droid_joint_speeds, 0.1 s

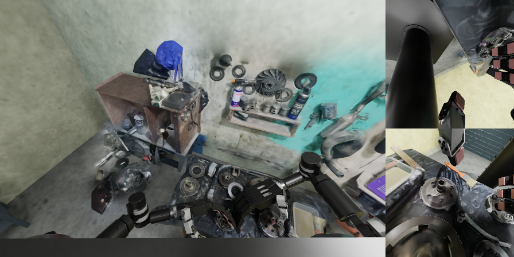R joints 134 -65 -124 -47 -66 -100 108, 311 -335 95, -96 27 -8, 23 60 -76, 114, tips -36 85 166, 54 207 224, 48 234 200, 46 250 165. L joints 62 96 127 39 58 51 66, 260 -71 99, -63 -66 41, -25 67 70, 113, tips -31 -93 163, 44 -214 209, 36 -239 183, 28 -253 150. Torso joints 13. Base. Camera 108 -2 914, 71 0 -71, 0 -100 0

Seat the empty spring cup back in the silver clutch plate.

[0.02, -0.01, -0.02, 0.06, -0.01, -0.01, -0.03, 0.03, 0.000, 0.000, 0.000, 0.000, 0.000, 0.000, 0.000, 0.000, 0.000, 0.000, 0.000, 0.000, -0.03, 0.03, -0.01, -0.10, -0.03, 0.03, 0.05, 0.07, 0.000, 0.000, 0.000, 0.000, 0.000, 0.000, 0.000, 0.000, 0.000, 0.000, 0.000, 0.000, 0.000, 0.000, 0.000, 0.00]
